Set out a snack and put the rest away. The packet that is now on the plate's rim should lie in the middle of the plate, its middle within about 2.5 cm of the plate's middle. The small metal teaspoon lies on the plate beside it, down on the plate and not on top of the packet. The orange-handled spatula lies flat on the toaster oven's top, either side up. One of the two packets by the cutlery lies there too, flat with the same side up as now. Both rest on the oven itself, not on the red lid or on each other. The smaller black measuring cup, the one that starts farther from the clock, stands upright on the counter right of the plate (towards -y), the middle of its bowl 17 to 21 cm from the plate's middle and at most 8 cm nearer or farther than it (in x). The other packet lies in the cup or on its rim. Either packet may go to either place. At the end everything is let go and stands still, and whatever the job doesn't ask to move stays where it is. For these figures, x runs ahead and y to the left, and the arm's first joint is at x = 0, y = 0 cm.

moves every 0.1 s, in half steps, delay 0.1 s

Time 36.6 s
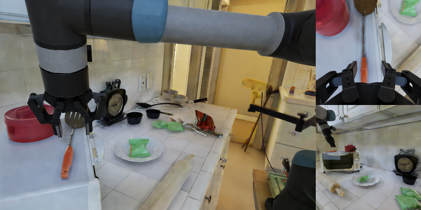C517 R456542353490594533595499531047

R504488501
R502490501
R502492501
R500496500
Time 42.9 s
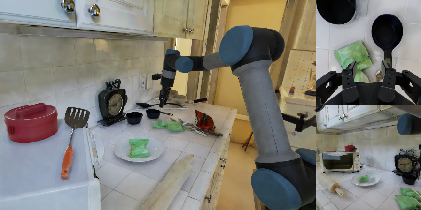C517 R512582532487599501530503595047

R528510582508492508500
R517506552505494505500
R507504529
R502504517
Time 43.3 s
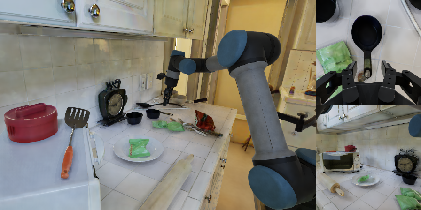C517 R516583541484599504527501596047

R499504510
R498504508
R497502505
R497502503
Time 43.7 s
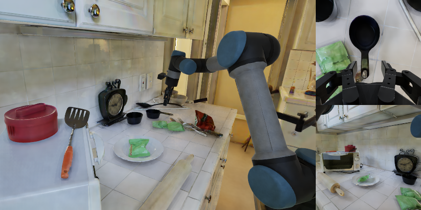C517 R516583542483599504526501596047

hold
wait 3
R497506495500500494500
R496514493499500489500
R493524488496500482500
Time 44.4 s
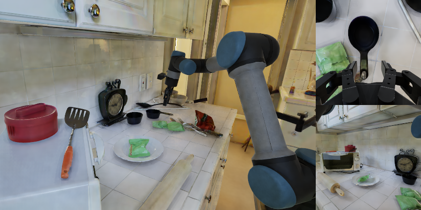C517 R516584543484599504526500596047

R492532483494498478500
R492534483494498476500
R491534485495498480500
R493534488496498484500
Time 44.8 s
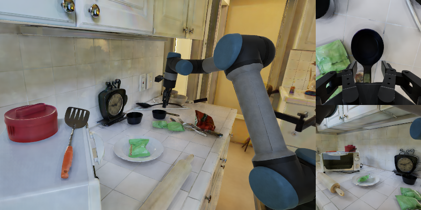C517 R515587541493600502526500597047

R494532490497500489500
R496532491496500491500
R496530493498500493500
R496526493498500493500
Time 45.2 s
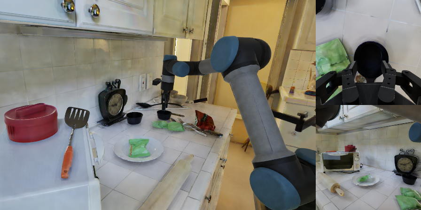C517 R514591540497600501526500597047

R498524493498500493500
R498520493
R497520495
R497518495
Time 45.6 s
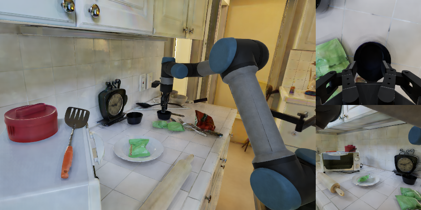C517 R514594540499600500526500597047

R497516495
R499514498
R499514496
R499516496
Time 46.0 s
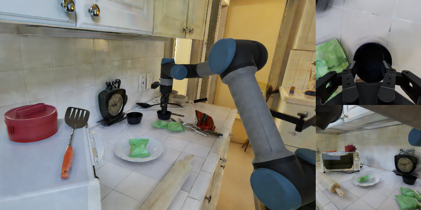C517 R514595540500600500526500597047

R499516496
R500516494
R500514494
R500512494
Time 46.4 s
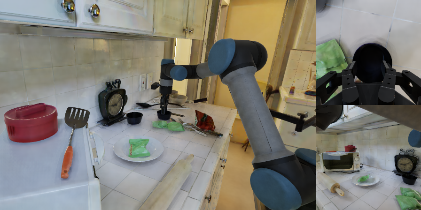C517 R514596540500600500526500597047

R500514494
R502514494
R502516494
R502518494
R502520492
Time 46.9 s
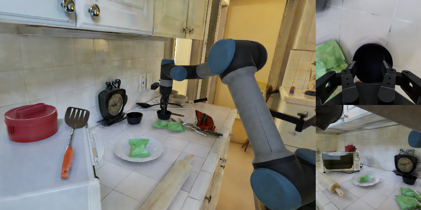C517 R514596540499600501526499597047

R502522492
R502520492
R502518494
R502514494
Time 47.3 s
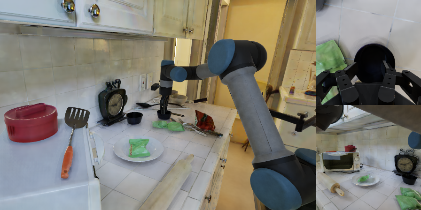C517 R514598540499600501526500597047

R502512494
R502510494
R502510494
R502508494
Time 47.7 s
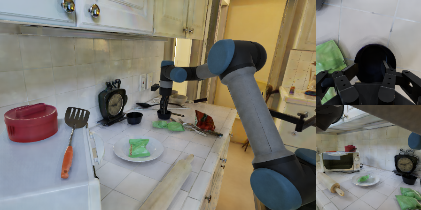C517 R514599540500600500526500597047

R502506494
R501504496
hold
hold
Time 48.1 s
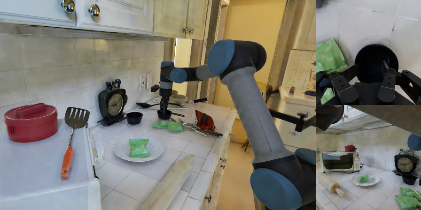C517 R514600539500600500526500597047

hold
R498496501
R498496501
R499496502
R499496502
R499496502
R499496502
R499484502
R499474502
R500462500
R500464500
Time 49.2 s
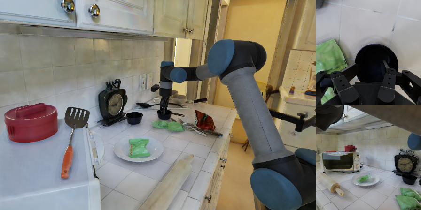C517 R514598539500600499526500597047

R508462500
R517462498
R525460498
R533458499
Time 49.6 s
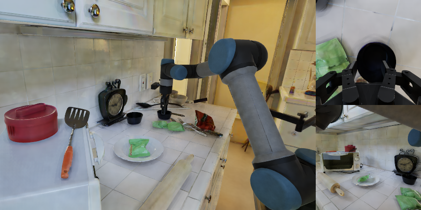C517 R515595539500600500526500597047

R535460499
R538470498
R540478498
R540486496
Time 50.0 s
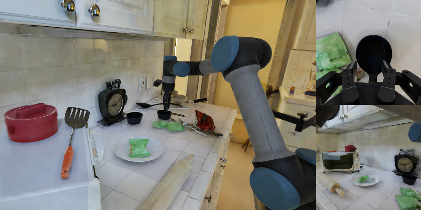C517 R518591539500600500526500597047

R538490496
R536492497
R533494499
R530494497
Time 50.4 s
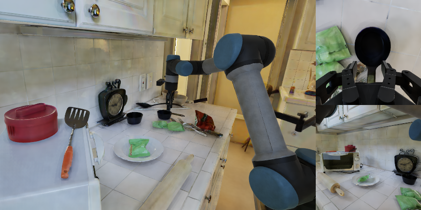C517 R522590539500600500526500597047

R527496499
R525496498
R523496498
R521496499
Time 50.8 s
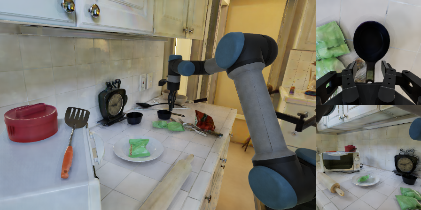C517 R525590539500600499526500597047

R519496499
R517496498
R517494498
R515494498
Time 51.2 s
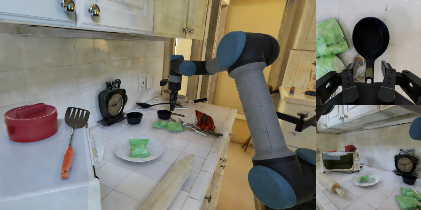C517 R527590539500600499526500597047

R515494500
R515496500
R515496500
R513496499
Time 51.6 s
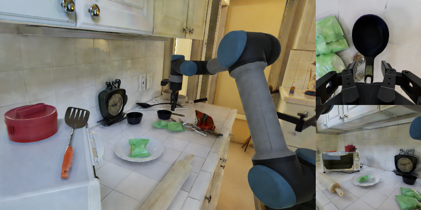C517 R528589538500600499526500597047

R513496499
R513496499
R513496499
R513496499
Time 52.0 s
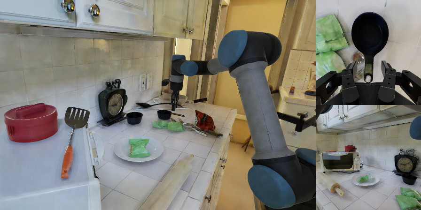C517 R529589538500600499526500597047

R513496499
R513496499
R513496499
R510496501
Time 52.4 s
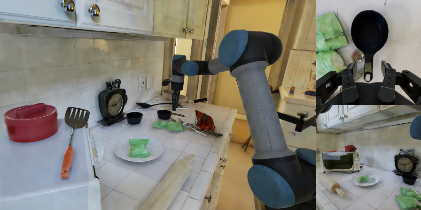C517 R530589538500600499526500597047

R508496500
R506496500
R504498499
R504498499
R504498499
hold
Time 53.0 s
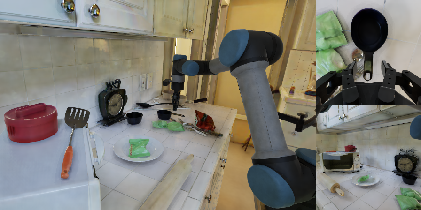C517 R531589538500600500526500597047

hold
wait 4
R498506499500502500500
R497510497500506500500
R497518497500508500500
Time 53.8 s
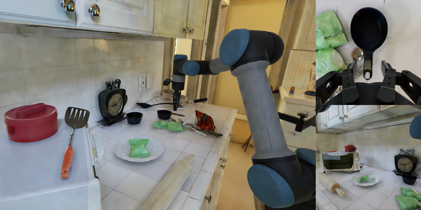C517 R531589538500600500526500597047

R497524497500506500500
R497526497
R497530497
R497530497498502499500
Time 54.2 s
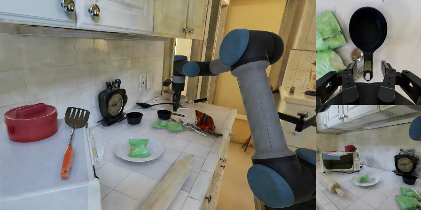C517 R531591538500600501529500596047

R497530497
R497526497
R497526497
R497524497
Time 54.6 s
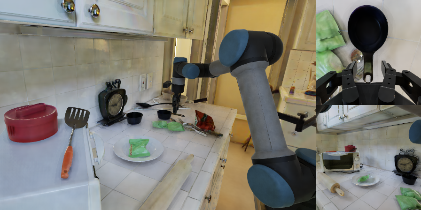C517 R531593538500600500529500596047

R497524497
R497524497
R497522497
R497522497
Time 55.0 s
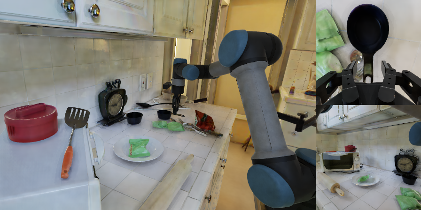C517 R531595538500600500529500596047

R497520497
R497520497
R497520497
R497518497
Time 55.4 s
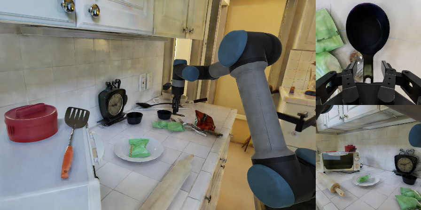C517 R531596538500600500529500596047

R497516497
R497516497
R497516497
R497518497
